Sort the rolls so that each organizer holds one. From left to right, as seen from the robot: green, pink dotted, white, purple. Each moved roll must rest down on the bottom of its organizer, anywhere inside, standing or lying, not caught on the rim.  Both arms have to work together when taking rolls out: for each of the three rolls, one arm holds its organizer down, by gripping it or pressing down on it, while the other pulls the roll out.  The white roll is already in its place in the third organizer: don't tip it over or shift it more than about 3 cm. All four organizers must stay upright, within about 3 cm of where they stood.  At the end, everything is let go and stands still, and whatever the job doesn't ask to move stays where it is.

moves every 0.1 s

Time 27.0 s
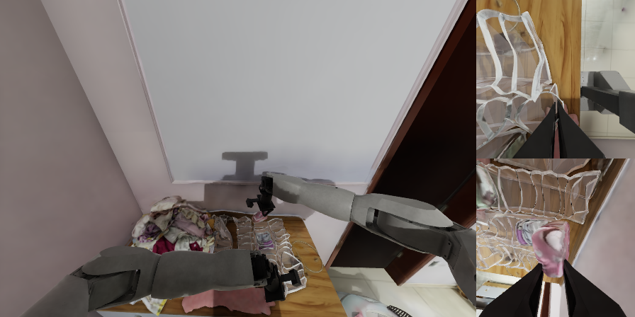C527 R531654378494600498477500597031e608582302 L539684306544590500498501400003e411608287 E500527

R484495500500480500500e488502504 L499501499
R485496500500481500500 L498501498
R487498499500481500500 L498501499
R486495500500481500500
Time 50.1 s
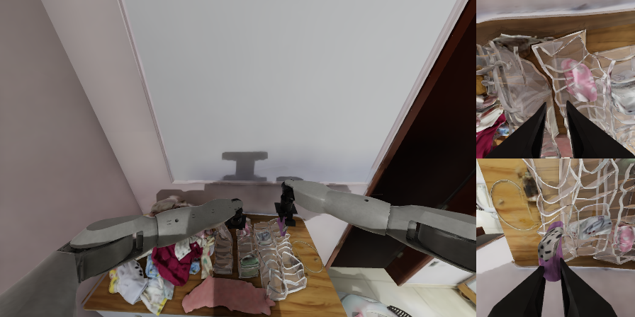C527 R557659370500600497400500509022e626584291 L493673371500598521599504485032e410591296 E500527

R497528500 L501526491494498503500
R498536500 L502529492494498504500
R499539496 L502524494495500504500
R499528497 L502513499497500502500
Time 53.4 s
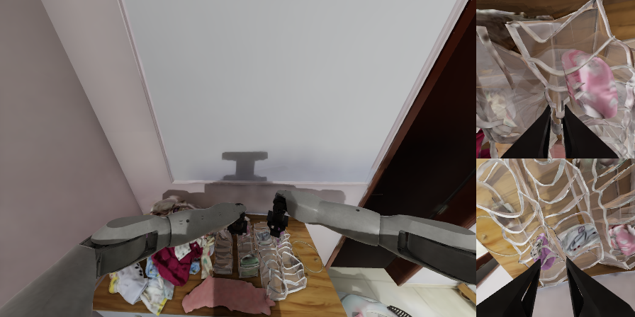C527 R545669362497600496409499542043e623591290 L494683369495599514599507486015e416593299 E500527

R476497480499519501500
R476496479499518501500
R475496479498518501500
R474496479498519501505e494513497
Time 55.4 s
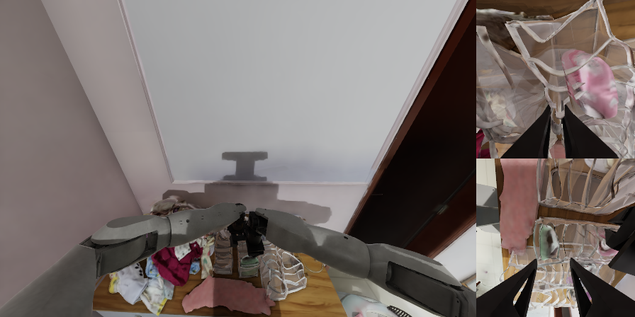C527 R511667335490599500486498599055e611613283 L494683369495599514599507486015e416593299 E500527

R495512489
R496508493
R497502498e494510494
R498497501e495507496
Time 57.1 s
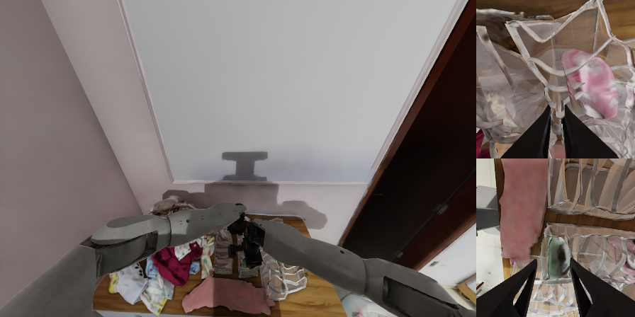C527 R509677331490599497486501599055e607621278 L494683369495599514599507486015e416593299 E500527

R499503510e492505498
R499500511e491505498
R498500507
R499506501
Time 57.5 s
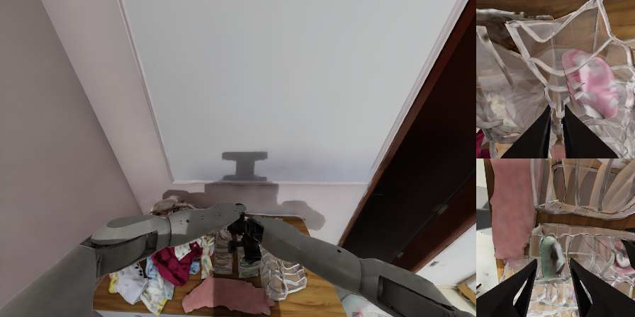C527 R508677335489599499487500599055e605622278 L494683369495599514599507486015e416593299 E500527

R501509500
R501507500
R501507500
R500507501e495508494
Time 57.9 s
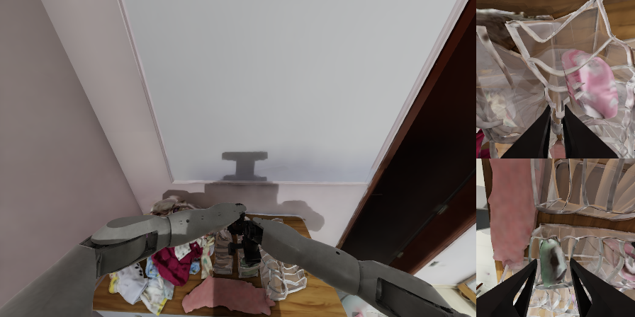C527 R508679335490599498486500599055e604624276 L494683369495599514599507486015e416593299 E500527

R500508502e494509492
R500506499500501499495
R501503498499501499495
R501500501500500500490
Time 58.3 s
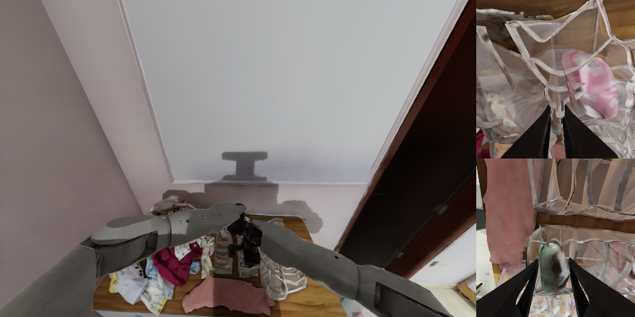C527 R508682334490599498486501599049e603626275 L494683369495599514599507486015e416593299 E500527

R501500501501500500490
R501499502501501500490
R501499501500501500490
R501499502500500500490
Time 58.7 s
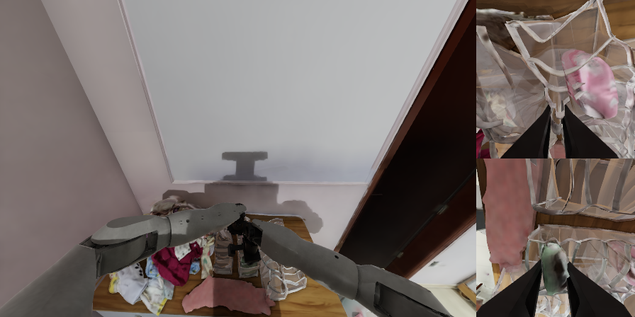C527 R508682334490599498487501599035e603626275 L494683369495599514599507486015e416593299 E500527

R501499501501500500490
R501499501500500500490
R501500500500500500495
R500499500500500500495
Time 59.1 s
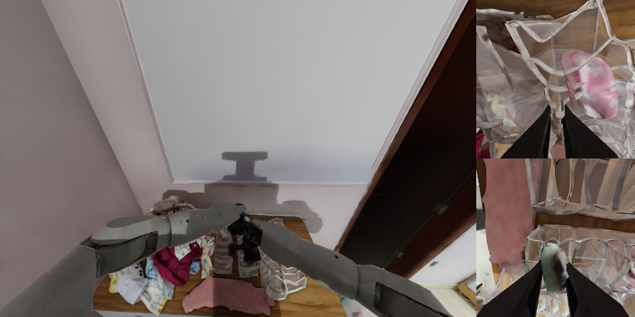C527 R508682334490599498487501599033e603626275 L494683369495599514599507486015e416593299 E500527

R500499500500500500495
R500499500500500500505
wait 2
R500484500
R500469500
R499472501
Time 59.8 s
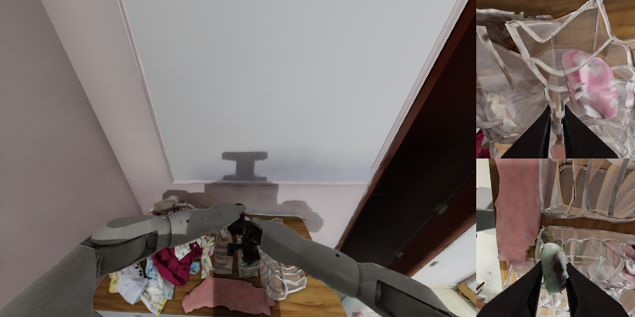C527 R507676333489599497486501599033e603624276 L494683369495599514599507486015e416593299 E500527

R501468506
R503466502
R503474501
R501471503
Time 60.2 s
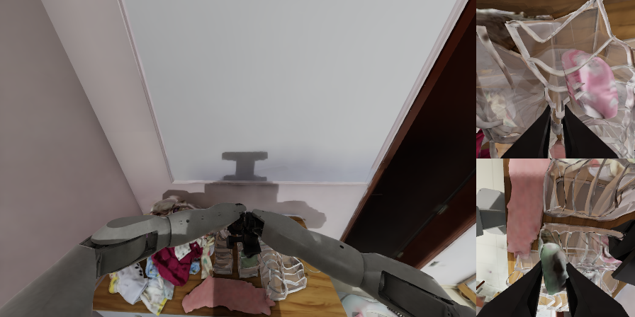C527 R507665334489599498486501599033e605619280 L494683369495599514599507486015e416593299 E500527

R500466501
R502473501
R499481503501495500500
R498489498500489499500
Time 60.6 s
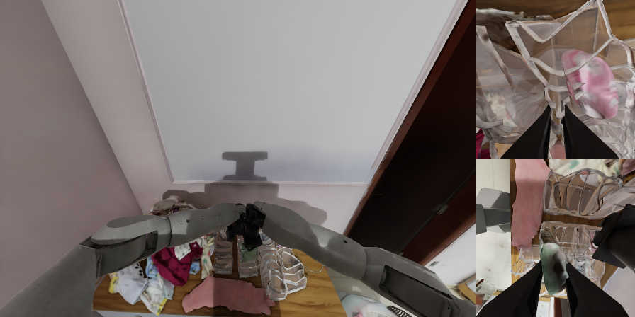C527 R508656335490599498482500598033e606616283 L494683369495599514599507486015e416593299 E500527

R498491499500483500500
R498494500500481500500e505482512
R499495501500481500500e506477515 L499499499500500500518
R500493505501482500500 L500499500500500500518
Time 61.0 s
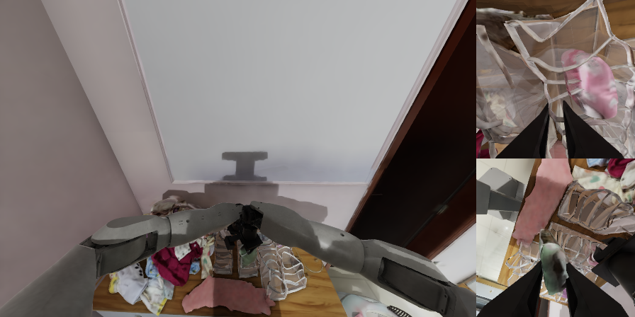C527 R506655333491599494456502590033e606611287 L494684368495599513599507486026e416593298 E500527

R502492508501485500500 L499484500503500499512
R501496503500487500500e505479512 L500467502506500497500
R499498500500487500500e506476513 L499459502507501495500
R502495504501487500500 L484458509508502496500
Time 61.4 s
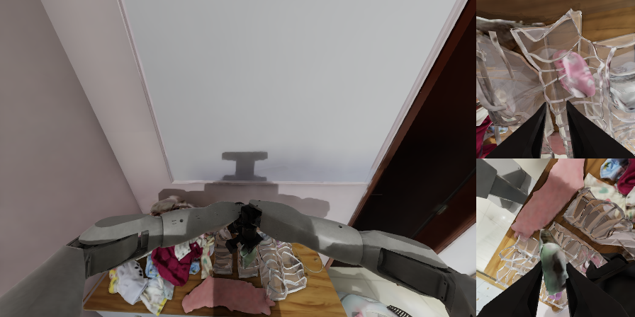C527 R506655333492599492439502579033e607605291 L496674367500598519599503483032e411590297 E500527

R501491508502487501500 L473463508507503497500
R500495503500488500500e502481510 L471469505506503498500
R495497502500488500500e497478514 L467476504505505498500e468491480
R491494505500488500500 L465481503504507498500e467493478
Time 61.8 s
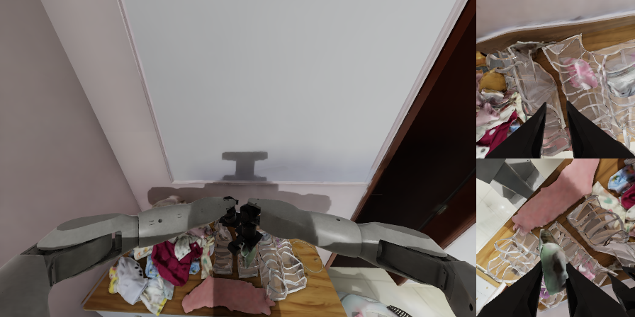C527 R506655334494599491426502567033e607600294 L487663369506596527597500476032e399584292 E500527

R486490510502488501500 L461485502504506499500
R480493507501487500500 L458487500504506499500
R476495503500486500500e479481517 L459484502504507499500
R475496503500487500500e479478518 L460482503504506499500
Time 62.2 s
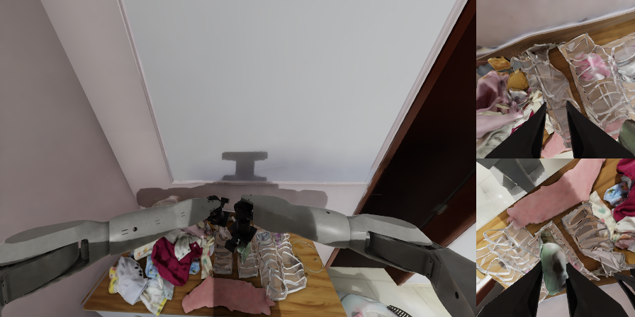C527 R500654336496599490415502553033e601595299 L473659369512594531594499466032e387581283 E500527

R477491509501487501500 L460481504504506499500
R477488512501487501500 L460482503504507499500
R477494507500487500500 L460482503504506499500
R476496504500487500500e476483513 L459482503504506499500
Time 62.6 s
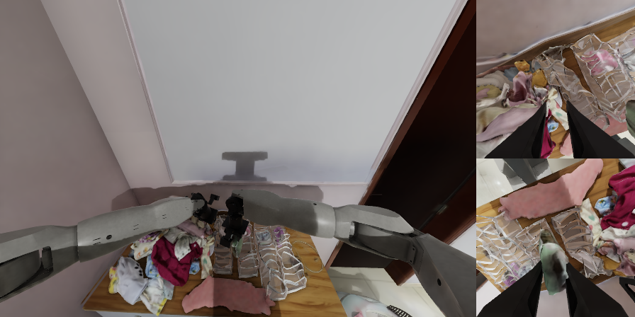C527 R492651341497599490407501536033e593590304 L460653370518592534590498456032e378576275 E500527

R476496503499487500500e476482512 L460482503504506499500
R477493507500487501500 L460482504505506499500
R473490510501486501500 L474487503503503500500
R474494506500485500500 L487492502
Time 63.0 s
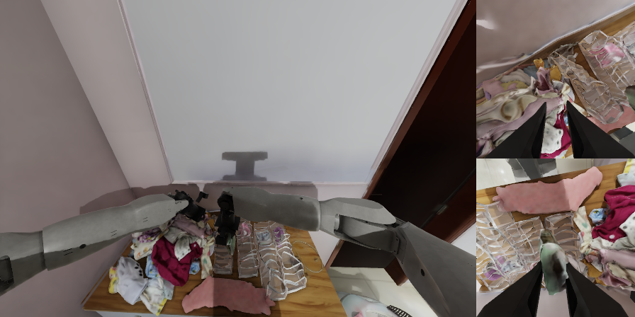C527 R484650344498599490402500518033e584587307 L447649371521591537587500450032e371572268 E500527

R478497503500488500500 L498496501
R485503501500492501500 L504497500
R492508501500496500500 L503497501
R495511500500497500500 L502497501
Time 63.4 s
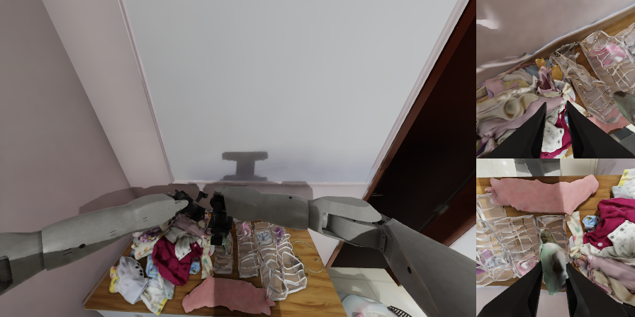C527 R477651344499599490400500507033e578586309 L447649371521591537587500450032e371572268 E500527

R497509502 L501497501
R497508500499498500500 L500498500
R497507500
R495506499500498500500
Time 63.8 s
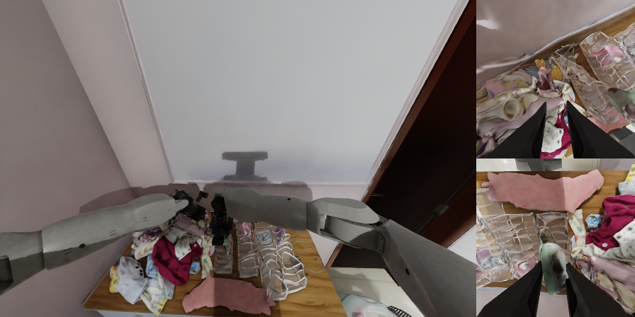C527 R478655345500599489400501506033e577587308 L447648371521590537587500450032e371572268 E500527

R494507499
R496505499
R498502499
hold
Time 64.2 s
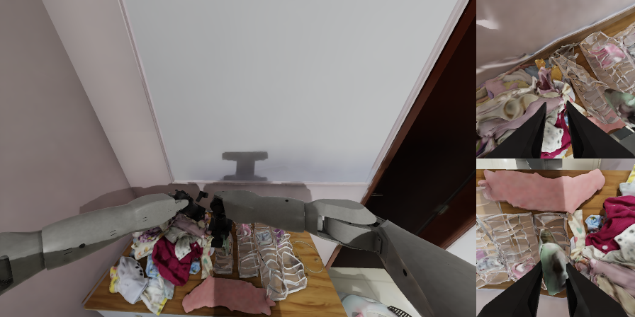C527 R477657345500599489400501505033e576588308 L447648371521590537587500450032e371572268 E500527

hold
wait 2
R497504499500497507500
R495508500500496514500
R499520498499498510500
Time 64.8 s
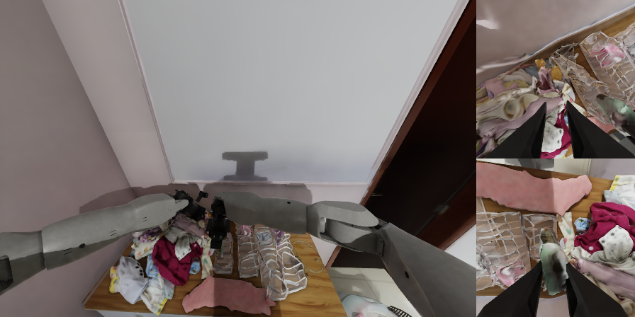C527 R472658344487599490401487500033e577591307 L447648371521590537587500450032e371572268 E500527

R509532501499500503500e508525488
R507536500e500527487
R503534495
R502525496
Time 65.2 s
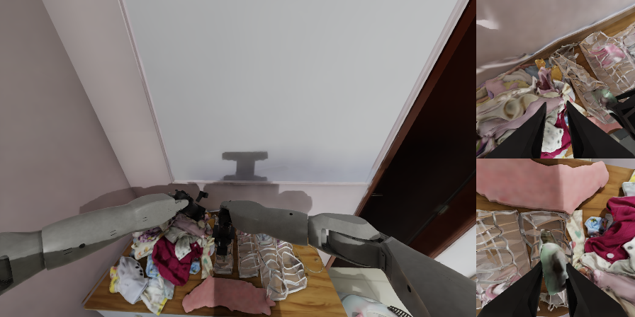C527 R476672345487599489401487501033e579599303 L447648371521590537587500450032e371572268 E500527

R499516499
R497511501
R498511500e496512493
R500511499e498513493
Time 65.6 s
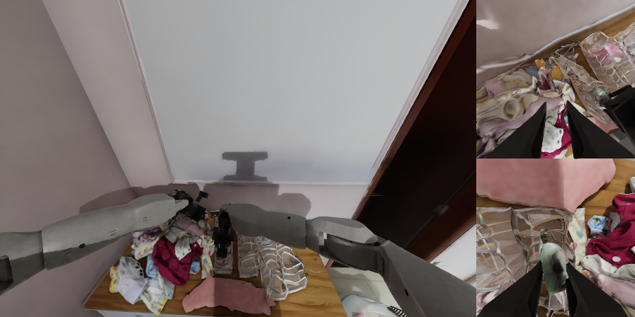C527 R475675346486598490401486501033e577602301 L447648371521590537587500450032e371572268 E500527

R500513495
R501509496
R500505499
R500505500
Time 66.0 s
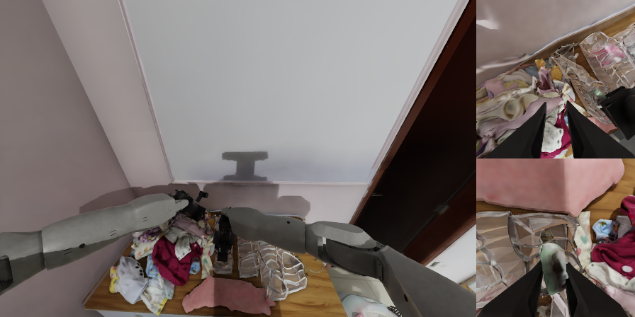C527 R476680344487598489401487501033e577605300 L447648371521590537587500450032e371572268 E500527

R500506501
R499505500
R499502499500500500519
R499500498500500500519e499505497
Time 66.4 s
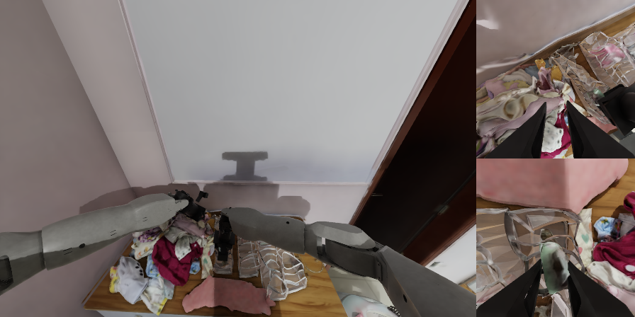C527 R476681345487599490401487501044e576605300 L447648371521590537587500450032e371572268 E500527

R499500499500500500512e500504497
R500501498
R501501498
hold
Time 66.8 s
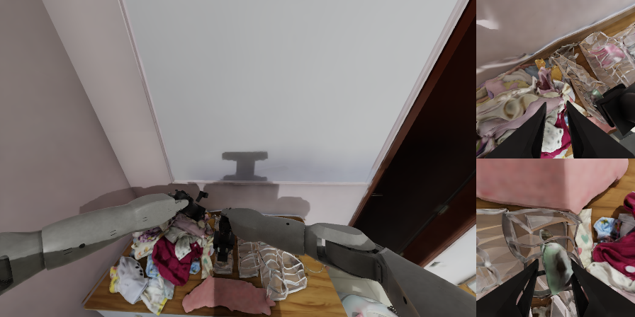C527 R476681345486599490401486501050e576606299 L447648371521590537587500450032e371572268 E500527

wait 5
R500488499
R500477500
R500459501
R501447504
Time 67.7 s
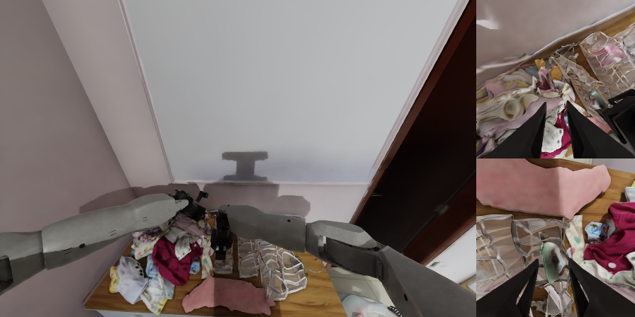C527 R474671342487598488401487499050e577603301 L447648371521590537587500450032e371572268 E500527

R503441507
R504442507
R503466504
R502488503
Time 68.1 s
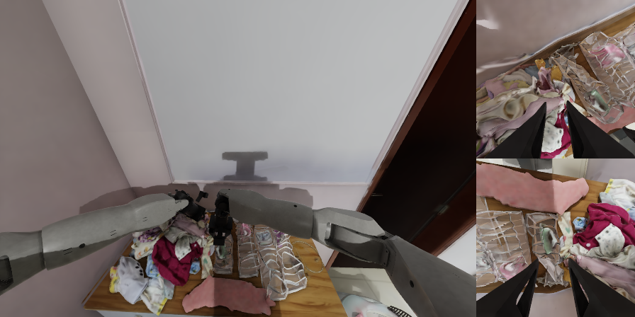C527 R474652345486598490401485499050e580596304 L447648371521590537587500450032e371572268 E500527

R502501500
R503505498
R502500501
R501497502
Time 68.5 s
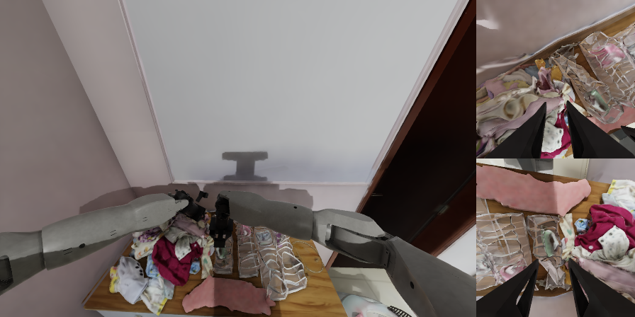C527 R475655344487598489401486499050e580596304 L447648371521590537587500450032e371572268 E500527

R500497502
R500497501
R500497501
hold
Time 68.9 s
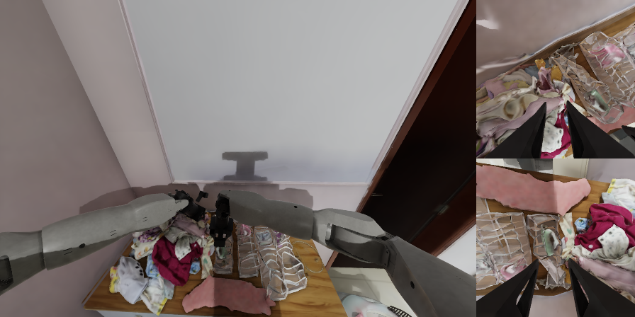C527 R475654344486598489401486500050e580596304 L447648371521590537587500450032e371572268 E500527

hold
hold
hold
hold
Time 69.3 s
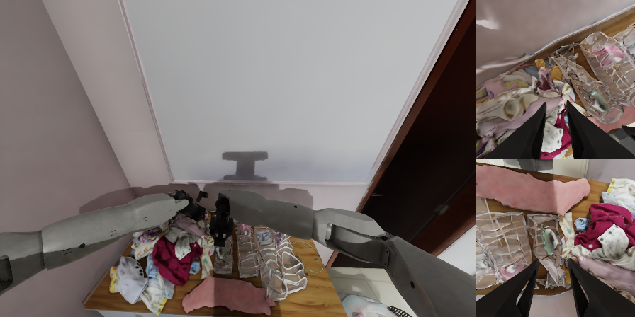C527 R475654344486598489401486500050e580596304 L447648371521590537587500450032e371572268 E500527

hold
hold
hold
hold
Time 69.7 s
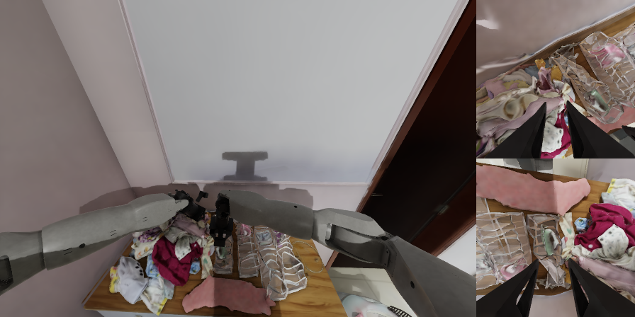C527 R475654344486598489401486500050e580596304 L447648371521590537587500450032e371572268 E500527

hold
hold
hold
hold
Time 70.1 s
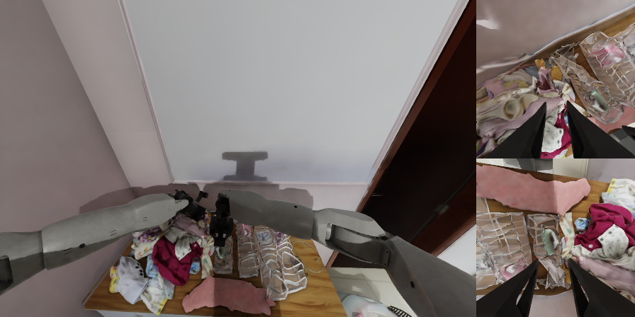C527 R475654344486598489401486500050e580596304 L447648371521590537587500450032e371572268 E500527

done
